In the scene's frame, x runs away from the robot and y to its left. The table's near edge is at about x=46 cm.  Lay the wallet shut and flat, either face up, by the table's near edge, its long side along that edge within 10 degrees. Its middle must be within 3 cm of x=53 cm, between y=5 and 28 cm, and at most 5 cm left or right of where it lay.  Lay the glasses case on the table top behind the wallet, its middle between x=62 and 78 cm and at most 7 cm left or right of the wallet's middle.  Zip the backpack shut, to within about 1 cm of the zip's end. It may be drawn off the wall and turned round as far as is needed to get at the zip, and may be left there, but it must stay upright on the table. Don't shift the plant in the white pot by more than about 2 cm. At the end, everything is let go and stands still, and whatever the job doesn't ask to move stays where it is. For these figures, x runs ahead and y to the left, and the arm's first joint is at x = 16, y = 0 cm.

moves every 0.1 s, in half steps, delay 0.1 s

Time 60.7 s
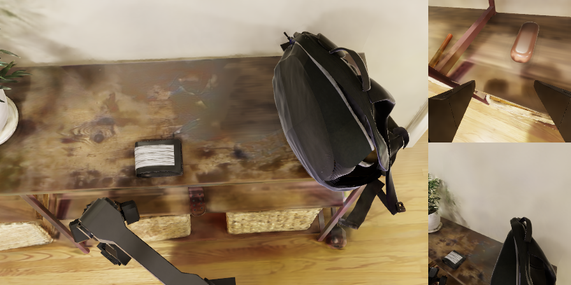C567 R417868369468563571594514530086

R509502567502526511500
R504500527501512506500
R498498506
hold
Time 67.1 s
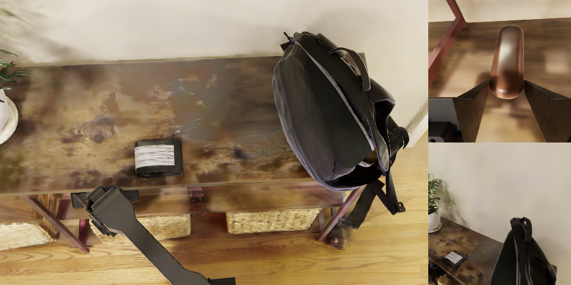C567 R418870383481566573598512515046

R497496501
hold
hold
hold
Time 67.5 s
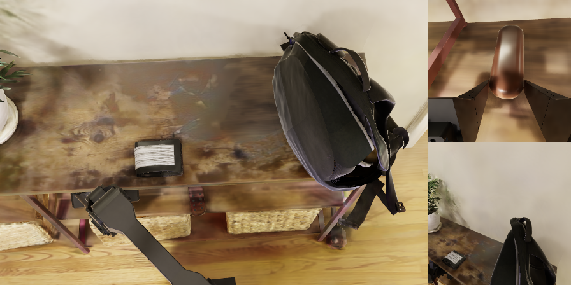C567 R418870383481566573598512515046

hold
R497500493500498500490
R497500472498490496490
R492500438496476495490
R490496411494466494490
R493492391493458493490
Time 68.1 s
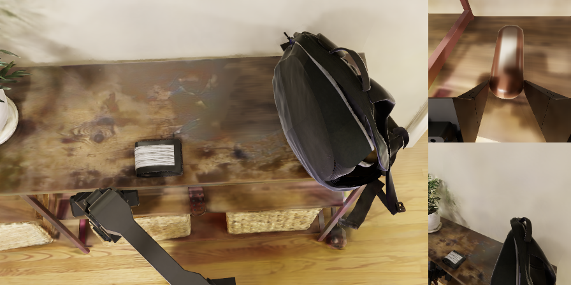C567 R417869373473568568595510528046

R497486377493452493490
R504478370493450493490
R512470373494452494490
R516466382496454495490
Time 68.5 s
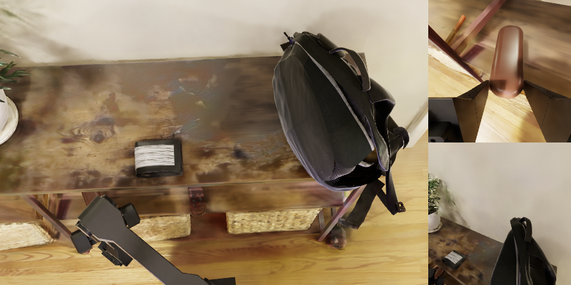C567 R418865348456573552581508558046

R519468399498460496490
R516472423498468496490
R510482454499482497490
R503492481500494500490
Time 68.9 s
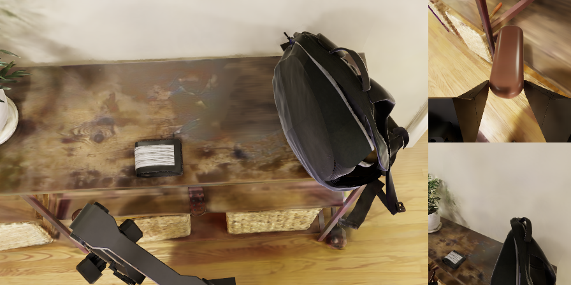C567 R421859332447575540567507574046

R500498496
hold
hold
hold
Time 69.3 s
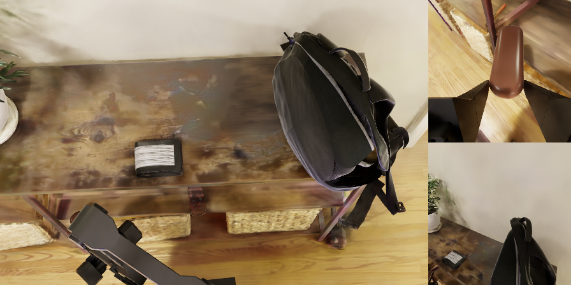C567 R421858332446574540566508574046

hold
R509456489498496496490
R518410479495492492490
R527388472492492490490
R524388473492492490490
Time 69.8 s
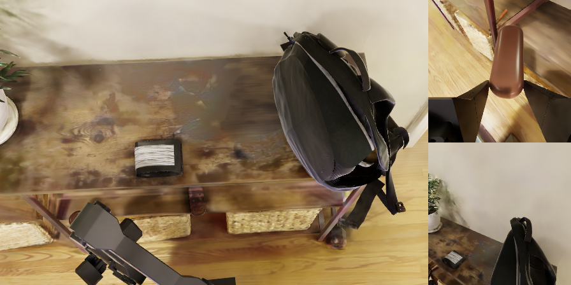C567 R424844329448577536564507576046

R524388473494492491490
R524388473494492491490
R522388481495494492490
R521388482496496495490
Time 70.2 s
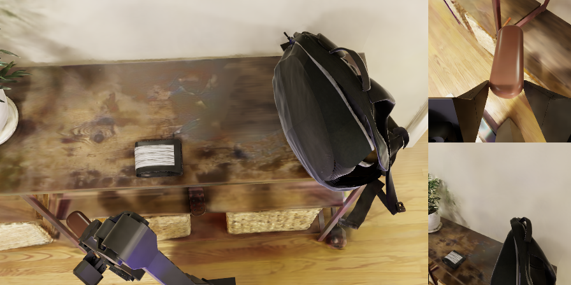C567 R429821324452582530561507579046

R516384489499502502490
R513384494500506507490
R512382500502508508490
R512382500504510509490
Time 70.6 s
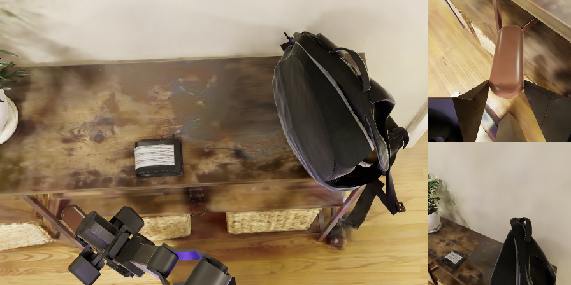C567 R431798323450581531562509578046

R511380502504510509490
R511382502502510511490
R506428502501506506490
R503476499
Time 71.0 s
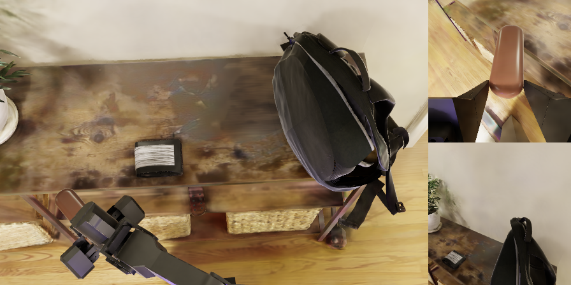C567 R433777324447577536567511574046

hold
hold
hold
R497500508499502502490
R495494537501508503490
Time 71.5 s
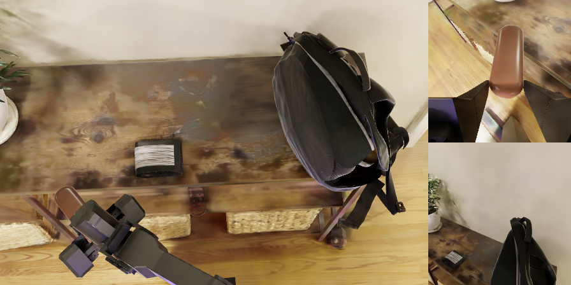C567 R433778324448577537567511573046

R493490578502518504490
R493488616502526504490
R504494650502532504490
R523504673505538503490
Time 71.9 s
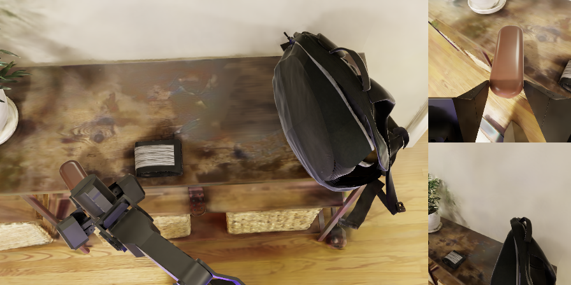C567 R433777349454575547581512558046

R546514688505540503490
R570524692507540504490
R592534684507538504490
R603542662505536503490
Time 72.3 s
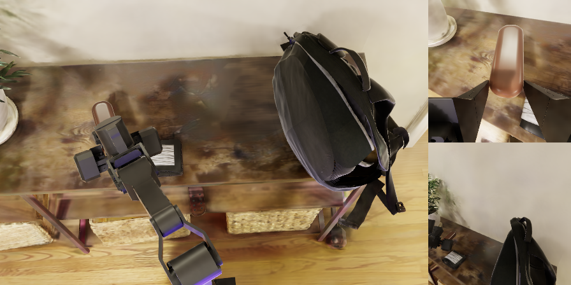C567 R444782382466573560592513537046

R602540634503530502490
R585536597504522500490
R555520559504512500490
R521510523
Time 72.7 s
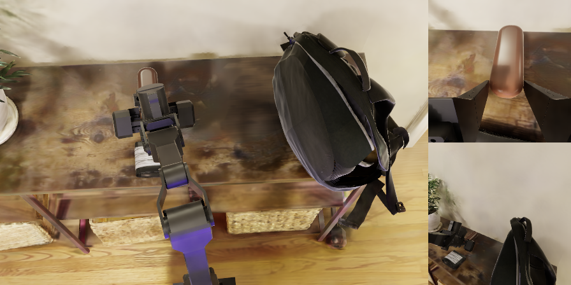C567 R462789403477571566597513521046

R501500506
hold
hold
hold
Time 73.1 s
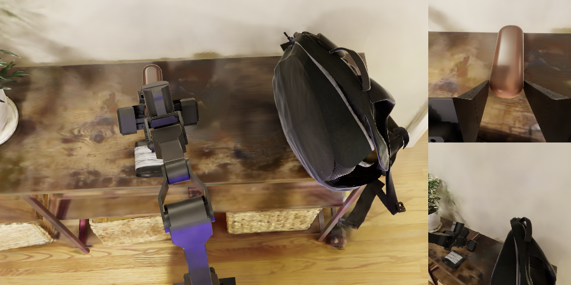C567 R461789404476571567597513521046

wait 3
R500502500
R500506500
R498510499
R499512497
R501510498
R501510498
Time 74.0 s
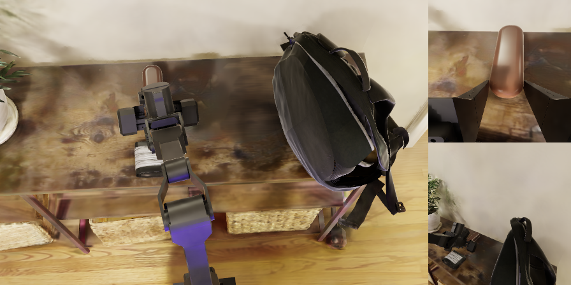C567 R461791403476571567597513521046

R498508499
R498510499
R500510500
R501510498
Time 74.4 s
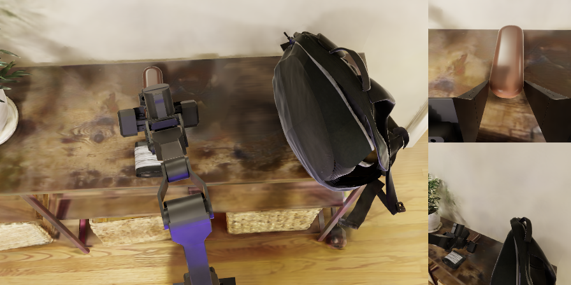C567 R461793403476571567597513521046

R501510498
R501512498
R498510499
R498508499
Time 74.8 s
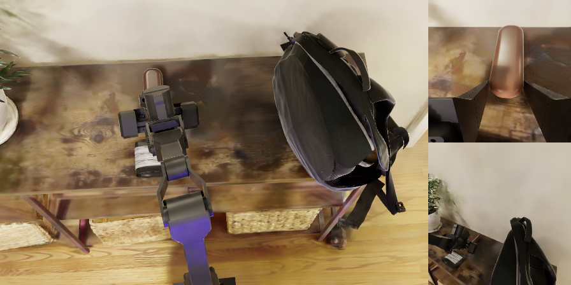C567 R461794403476571567597513521046

R498508499
R501508498
R500508500
R500508500
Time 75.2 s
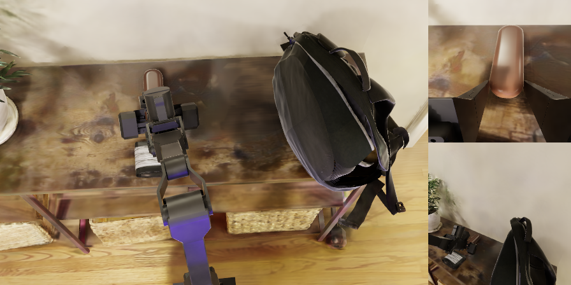C567 R461795403476571567597513521046

R501508498
R501508498
R500500500
R500500500
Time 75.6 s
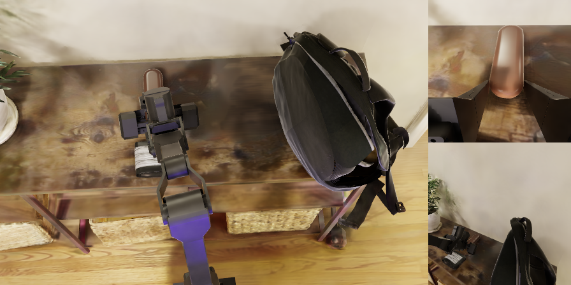C567 R461796404476570567597513521046

hold
hold
hold
R500502500500500500524
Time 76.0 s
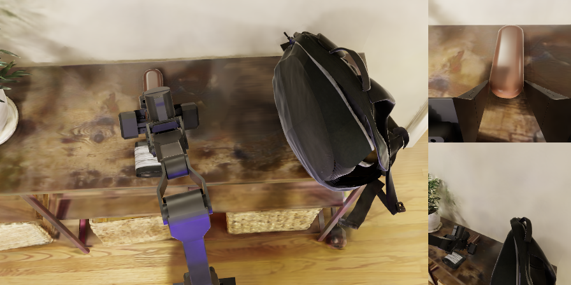C567 R461796404476570567597513522046

R500502500500500500524
R501502498500500500522
R499504497
hold
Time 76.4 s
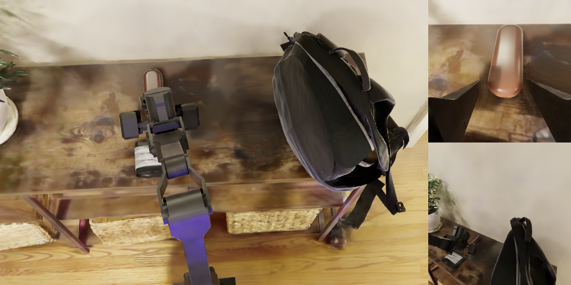C567 R462796404476571567597513521067

hold
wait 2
R502470497
R501444491
R504428483
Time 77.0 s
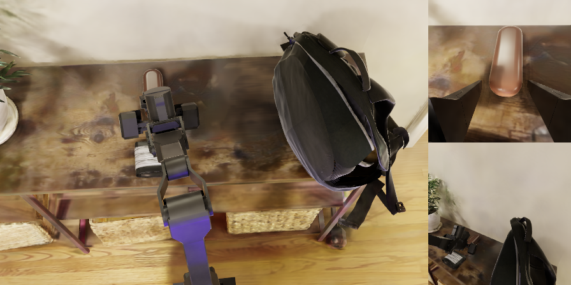C567 R462791403476571567597513521067

R506432475
R510436469
R513438465
R510438466
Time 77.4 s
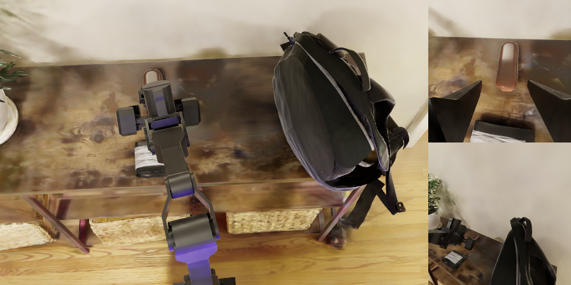C567 R463778397476570567597513522067

R510434466
R506460480
R502484494
hold
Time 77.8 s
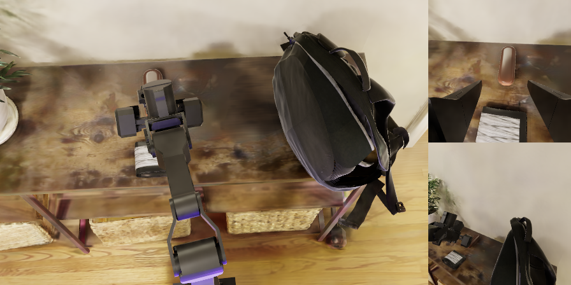C567 R464770393476570567597513521067

hold
hold
hold
hold
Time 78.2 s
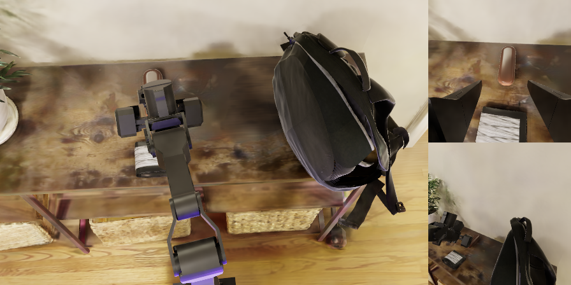C567 R464770393476570567597513521067

hold
hold
hold
hold
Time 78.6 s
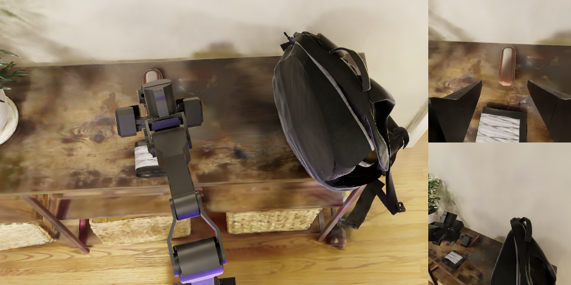C567 R464769393476570567597513521067

hold
hold
hold
hold
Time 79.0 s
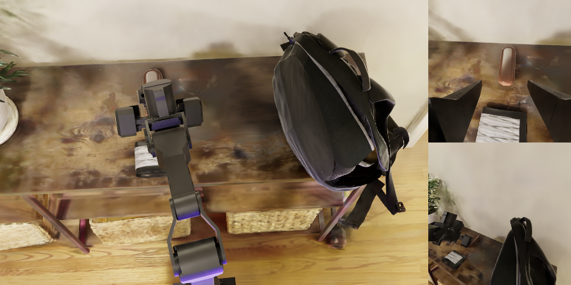C567 R464769393476570567597513521067

done
